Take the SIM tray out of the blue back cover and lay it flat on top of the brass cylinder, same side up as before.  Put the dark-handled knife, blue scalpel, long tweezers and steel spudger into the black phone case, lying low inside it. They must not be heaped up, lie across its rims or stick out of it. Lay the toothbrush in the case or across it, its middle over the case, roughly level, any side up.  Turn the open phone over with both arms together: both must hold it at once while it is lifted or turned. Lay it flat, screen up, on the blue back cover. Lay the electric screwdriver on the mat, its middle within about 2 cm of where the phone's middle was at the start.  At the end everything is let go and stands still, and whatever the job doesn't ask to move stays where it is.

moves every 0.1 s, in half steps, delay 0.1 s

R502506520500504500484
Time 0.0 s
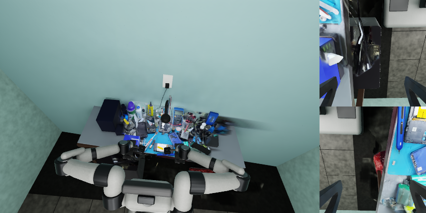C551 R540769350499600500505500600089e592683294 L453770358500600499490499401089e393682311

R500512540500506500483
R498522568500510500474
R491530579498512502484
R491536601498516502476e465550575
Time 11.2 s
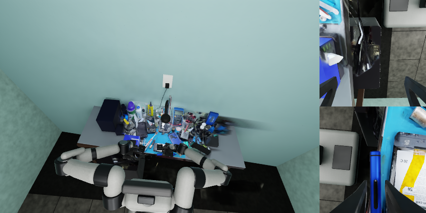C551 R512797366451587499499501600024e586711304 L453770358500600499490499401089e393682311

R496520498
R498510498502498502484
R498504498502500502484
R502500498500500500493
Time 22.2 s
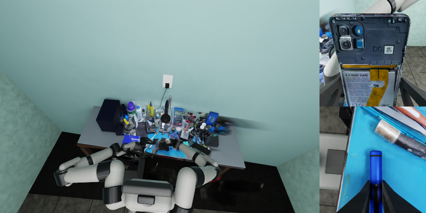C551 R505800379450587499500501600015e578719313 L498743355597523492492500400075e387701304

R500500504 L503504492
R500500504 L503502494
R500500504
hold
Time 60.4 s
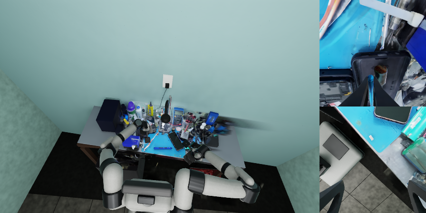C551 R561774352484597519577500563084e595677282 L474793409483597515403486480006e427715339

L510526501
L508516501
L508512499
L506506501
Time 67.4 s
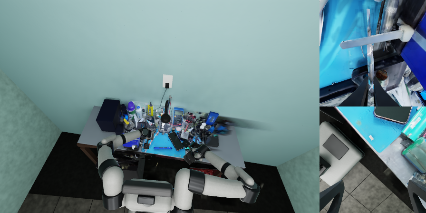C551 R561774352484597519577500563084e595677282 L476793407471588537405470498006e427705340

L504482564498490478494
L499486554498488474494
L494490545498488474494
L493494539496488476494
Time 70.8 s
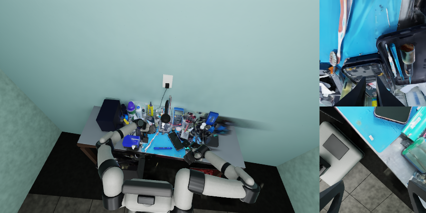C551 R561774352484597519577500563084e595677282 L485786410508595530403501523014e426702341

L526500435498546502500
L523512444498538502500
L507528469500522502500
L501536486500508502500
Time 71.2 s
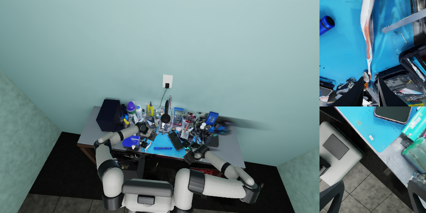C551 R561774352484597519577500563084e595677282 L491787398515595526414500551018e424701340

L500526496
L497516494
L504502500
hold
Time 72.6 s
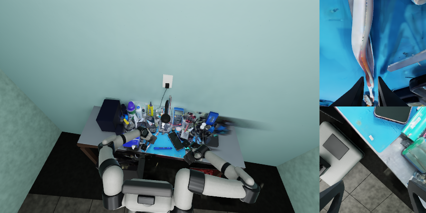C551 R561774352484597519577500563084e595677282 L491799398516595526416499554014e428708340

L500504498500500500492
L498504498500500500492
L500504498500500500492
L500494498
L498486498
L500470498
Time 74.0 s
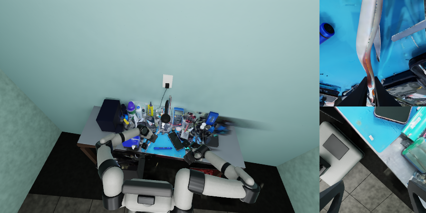C551 R561774352484597519577500563084e595677282 L493791398518595527416500555009e426703340

L494496503
L496496502
L496498500
hold
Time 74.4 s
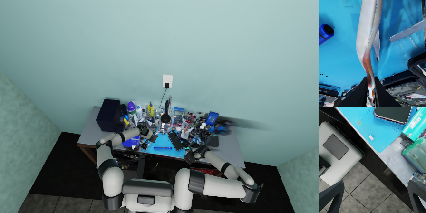C551 R561774352484597519577500563084e595677282 L492791398517595527416500554009e426703340

hold
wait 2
L493496513500492502492
L484492524502482504492
L474482542505470506492
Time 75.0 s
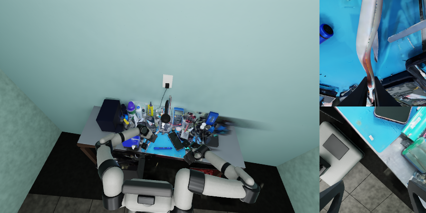C551 R561774352484597519577500563084e595677282 L491790399514595527414498550009e425702340

L464480551505460508492
L457482564507454507492
L458486566505452508492
L457496562503454510492
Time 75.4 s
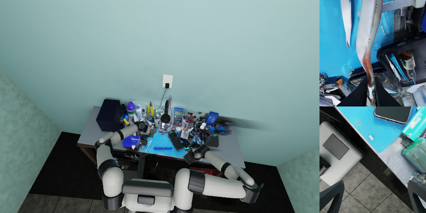C551 R561774352484597519577500563084e595677282 L482787408500595532404492525009e426702341

L471500555503458508492
L482504546503464506492
L480508542500466504492
L483524532498470504492
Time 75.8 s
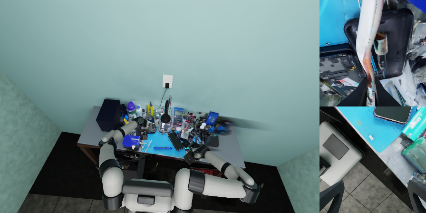C551 R561774352484597519577500563084e595677282 L474786420484593532401485497009e431703343

L486534525498474504492
L499540512500486502492
L504540504
L506534501
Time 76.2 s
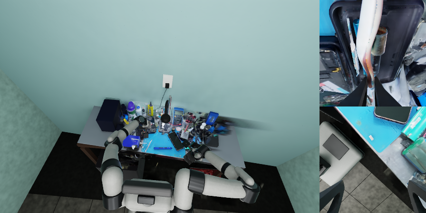C551 R561774352484597519577500563084e595677282 L470791424477593528403482483009e437706345

L508528501
L508516503
L510508501
L506508499
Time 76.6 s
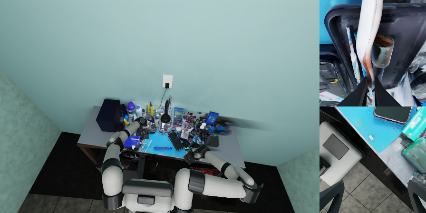C551 R561774352484597519577500563084e595677282 L471795424477593528403482483009e440708345

L504506500
L504506500
L504506500
L504506500
L504504500
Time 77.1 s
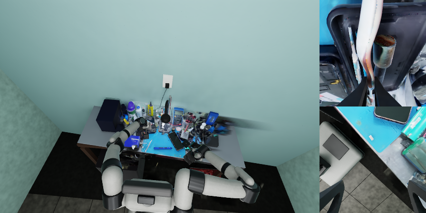C551 R561774352484597519577500563084e595677282 L471795424478593528403482482009e440708345

hold
hold
hold
hold
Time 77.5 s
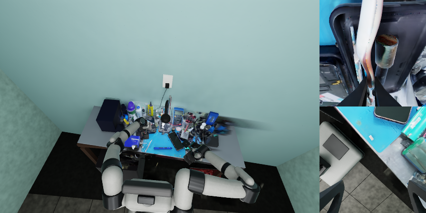C551 R561774352484597519577500563084e595677282 L471795424478593529403482482009e440708345

hold
L500502500500500500514
L500502500500500500506
hold
L496498500
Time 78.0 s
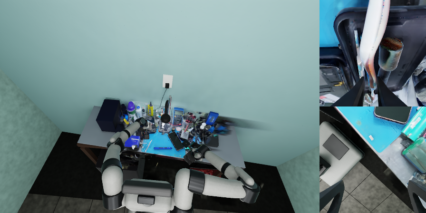C551 R561774352484597519577500563084e595677282 L472796424478593529403483482016e440708345

L496496502
L496496502
L498496502
L498478502
L500458500
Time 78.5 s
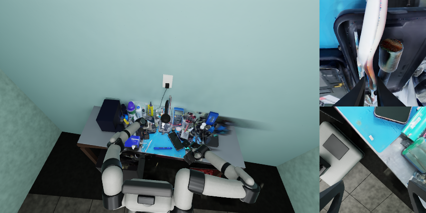C551 R561774352484597519577500563084e595677282 L472796424478593528403483482015e438707344

L506440477498510498500
L500438454498518500500
L497462416496530500500
L494484390494538503500
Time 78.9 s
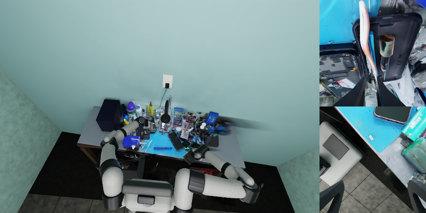C551 R561774352484597519577500563084e595677282 L476786417483594530401485493015e431703343

L499498378492542501510
L505500377492544499510
L506498387494542501512
L505500395494540501507
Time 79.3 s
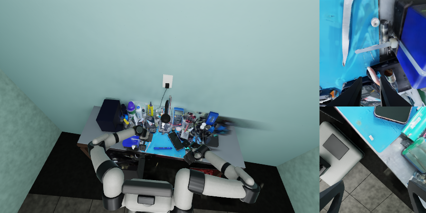C551 R561774352484597519577500563084e595677282 L478785392492596529404485523024e417697336

L505514415494534501500
L502526430496526502500
L501532462498514502500
L500540480496506500500
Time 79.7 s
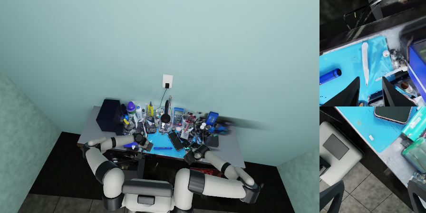C551 R561774352484597519577500563084e595677282 L479788377497596528411485544029e413695333

L501526494
L499512494
L505502493
L506500495
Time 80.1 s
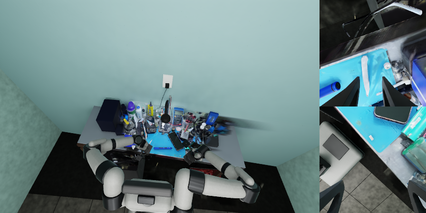C551 R561774352484597519577500563084e595677282 L478792376496596527412484544029e413697333

L504502496
L504502496
L504500496
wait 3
L506514501497500494492
L510528503495500486492
L506536503495498490495
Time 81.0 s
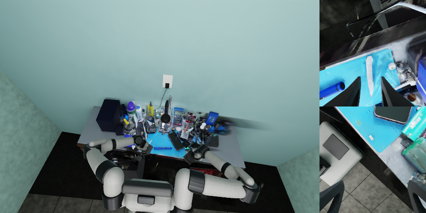C551 R561774352484597519577500563084e595677282 L479794375500597525412488546024e413698333

L498534504498498496500
L505522506
L503516506
L501508508
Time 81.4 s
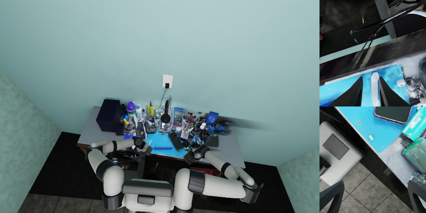C551 R561774352484597519577500563084e595677282 L480800374503597522412492547021e414702333

L501504508
L501504508502498498479
L499504508502498500479
L493502511502496502491
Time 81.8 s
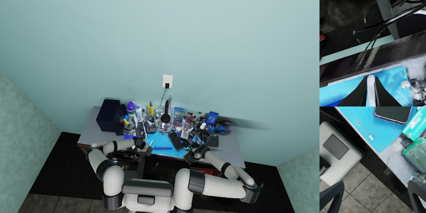C551 R561774352484597519577500563084e595677282 L481801374504597522412493547009e414703333

L493500509502496500492
L493502509502496500492
L493492509
L495484508
L497470508
L497458508
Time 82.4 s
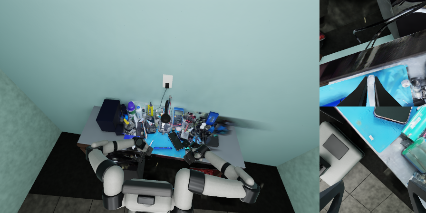C551 R561774352484597519577500563084e595677282 L481800374505597522412493548009e414702333

L491458511
L489462511
L491478509
L493490507
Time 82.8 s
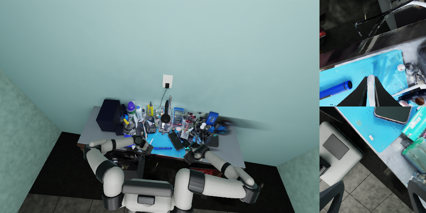C551 R561774352484597519577500563084e595677282 L482793374505597523412494547009e413699333

L492496505
L492496505
L492496505
L494496505
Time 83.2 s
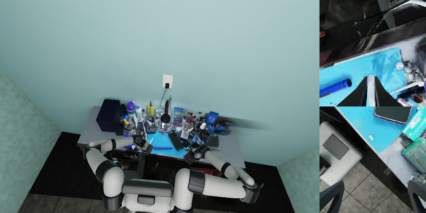C551 R561774352484597519577500563084e595677282 L481793375505597523412493546009e412698333

L496498502
hold
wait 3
L495494516500492504492
L493488533501484506492
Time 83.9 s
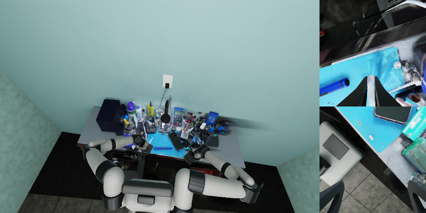C551 R561774352484597519577500563084e595677282 L480792375504597523411492545009e413698333

L489480559501472510492
L490476571501464512492
L485478582501460512492
L476482588499456512492
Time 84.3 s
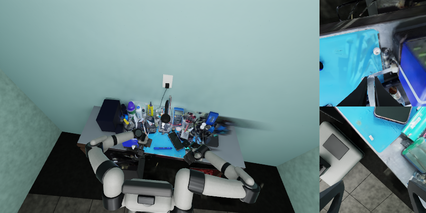C551 R561774352484597519577500563084e595677282 L476788387490597522404485525009e416697336

L465490581499458512492
L466496573499464510492
L471504561497468508492
L473508557497470506492
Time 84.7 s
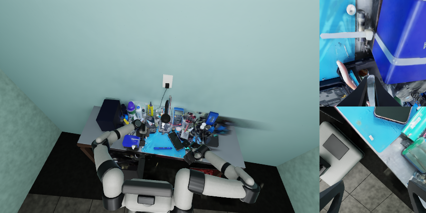C551 R561774352484597519577500563084e595677282 L467785403476596517403476497009e423698340

L485526537496480504492
L492542521496486504492
L500550504496496502492
L504546498
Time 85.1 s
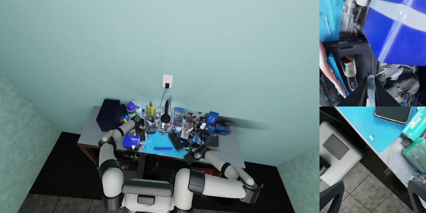C551 R561774352484597519577500563084e595677282 L462789411471595512405473483009e431701343

L508534497
L508528499
L508518499
L508510499
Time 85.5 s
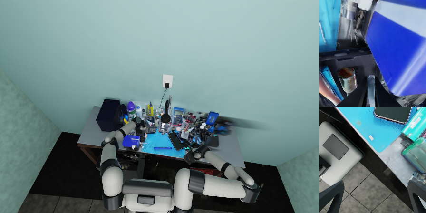C551 R561774352484597519577500563084e595677282 L462794411470595511405472483009e433704343

L506506499
L506506499
L506506499
L506506499
L504506500
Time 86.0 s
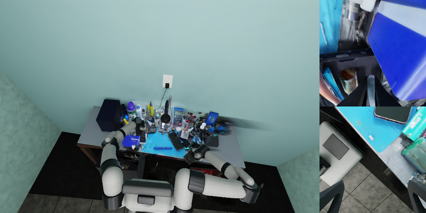C551 R561774352484597519577500563084e595677282 L463795411471595511405473484009e433705343

hold
hold
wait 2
L500500500500498500514
L500500500500498500507
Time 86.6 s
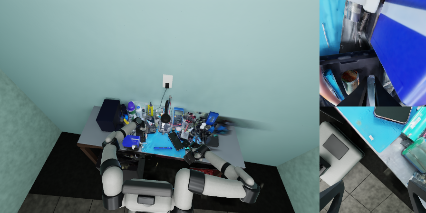C551 R561774352484597519577500563084e595677282 L463795411471595511405473484009e434705344

L500500500500500500505
hold
hold
hold
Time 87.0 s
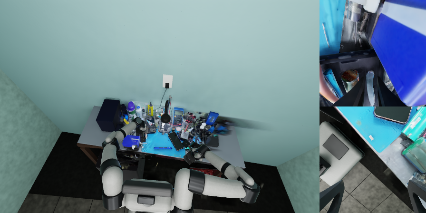C551 R561774352484597519577500563084e595677282 L463795411471595511405473484016e433705343

L500482500
L500464500
L499442484502500498500
L491426471504498498500
L482434437503496494500
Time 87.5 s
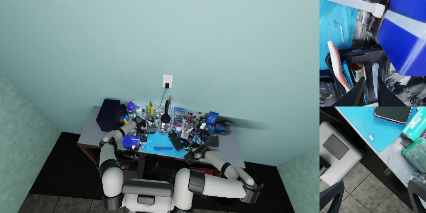C551 R561774352484597519577500563084e595677282 L467788409475596511404477485016e429701342

L480442413503498490500
L481454395503498488500
L483458395505496486500
L489462401505498484500
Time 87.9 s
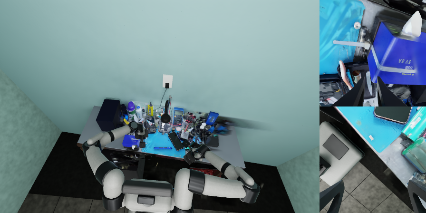C551 R561774352484597519577500563084e595677282 L467777391483598514402485485016e412691333

L488464409505498486500
L489470423503496488500
L492474434503496490500
L492480453503498492500
